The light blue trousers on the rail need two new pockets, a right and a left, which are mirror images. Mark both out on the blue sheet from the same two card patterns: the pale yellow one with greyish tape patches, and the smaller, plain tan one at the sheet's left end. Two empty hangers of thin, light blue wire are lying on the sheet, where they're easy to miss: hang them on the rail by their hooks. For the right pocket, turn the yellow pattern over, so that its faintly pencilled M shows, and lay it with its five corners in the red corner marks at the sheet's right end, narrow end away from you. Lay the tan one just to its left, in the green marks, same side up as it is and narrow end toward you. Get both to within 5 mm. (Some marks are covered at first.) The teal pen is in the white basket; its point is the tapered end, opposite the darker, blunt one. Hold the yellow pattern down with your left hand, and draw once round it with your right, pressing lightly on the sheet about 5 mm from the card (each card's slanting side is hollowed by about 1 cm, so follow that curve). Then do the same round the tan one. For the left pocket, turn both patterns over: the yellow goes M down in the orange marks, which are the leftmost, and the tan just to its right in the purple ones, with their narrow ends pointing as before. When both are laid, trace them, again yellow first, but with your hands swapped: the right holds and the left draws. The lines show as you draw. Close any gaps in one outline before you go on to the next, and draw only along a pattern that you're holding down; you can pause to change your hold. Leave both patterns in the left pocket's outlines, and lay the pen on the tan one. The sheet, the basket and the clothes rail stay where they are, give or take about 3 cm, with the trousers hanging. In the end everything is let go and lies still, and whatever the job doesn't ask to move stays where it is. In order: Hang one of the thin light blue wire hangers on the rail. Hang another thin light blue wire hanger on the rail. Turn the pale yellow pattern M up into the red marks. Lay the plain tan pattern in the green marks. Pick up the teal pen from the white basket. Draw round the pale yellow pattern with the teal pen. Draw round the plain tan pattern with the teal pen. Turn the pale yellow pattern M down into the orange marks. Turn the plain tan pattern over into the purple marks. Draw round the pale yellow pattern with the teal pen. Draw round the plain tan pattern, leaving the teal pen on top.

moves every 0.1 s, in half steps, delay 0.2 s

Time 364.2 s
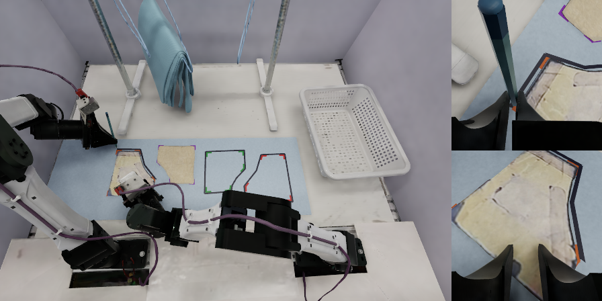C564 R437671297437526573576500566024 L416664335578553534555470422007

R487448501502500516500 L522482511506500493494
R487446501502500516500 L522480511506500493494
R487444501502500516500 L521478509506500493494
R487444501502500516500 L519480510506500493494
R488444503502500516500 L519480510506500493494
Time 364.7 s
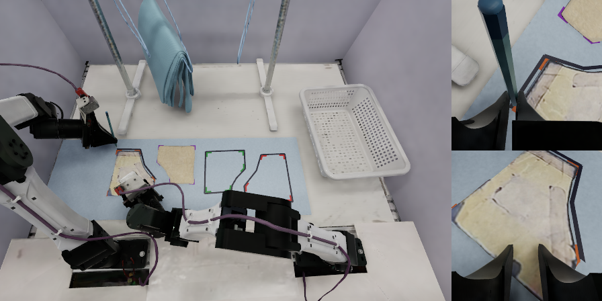C564 R437671297437526573576500566024 L416663335578553534555470422007

R487444501502500516500 L519482510505500491494
R487444501502500516500 L520482507505500491494
R487444501501500514500 L518484508505500491494
R487446501501500514500 L519484510505500491494
R488448503501500514500 L516484509506500493494
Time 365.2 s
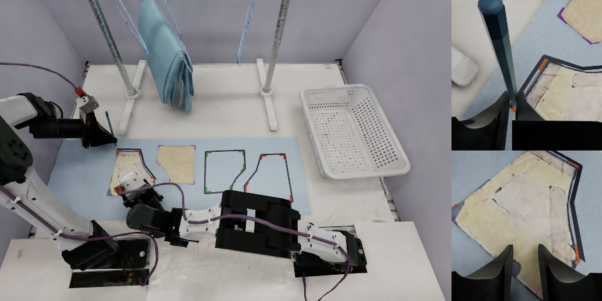C564 R437671297437526573576500566024 L417663335578553534555471422007

R489450504501500514500 L513488506504500494494
R491462506501502513500 L506494504
R493478505501500508500
R497492503 L499504498
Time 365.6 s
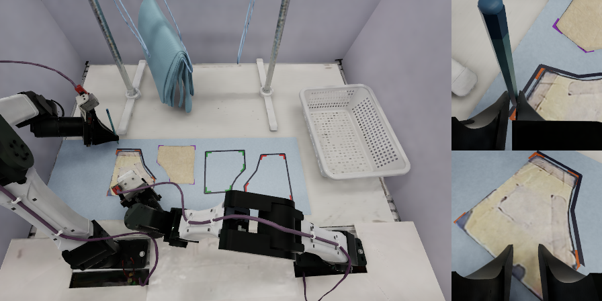C564 R436666297436524573575502566024 L419660336579550535553471421007

R499500503 L499506498
R499502503 L499506498
R499504503 L499506498
R501506502 L499506498
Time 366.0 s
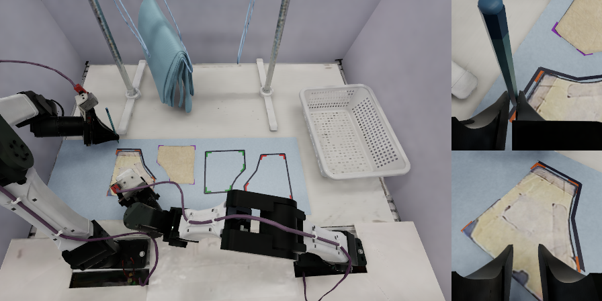C564 R436664297435522573575504566024 L419660337580549536553471421007

R500506500 L499506498
R500506500 L499506498
R500506500 L499506498
R500506500 L499506498
R500506500 L499506498
R499506498 L499506498
R499506498 L499506498
R499506498 L499504498
R500506500 L499504498
R500506500 L499504498
R485494512500488496500 L496500501503492503494
R468482523499474492500 L493494505506484504494
R447484519497458488500 L488486518514476507494
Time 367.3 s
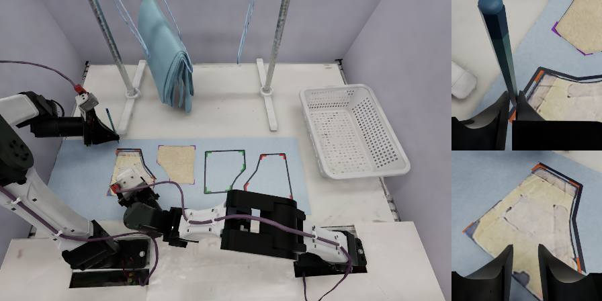C564 R435664297434521572575504566024 L419660337580549536554471421007

R432484518499450486500 L474468538523468510494
R433486516499444487500 L471462546529468512494
R440498511500438483500 L473466541528470510494
R451516513499434481500 L479474534525474509494
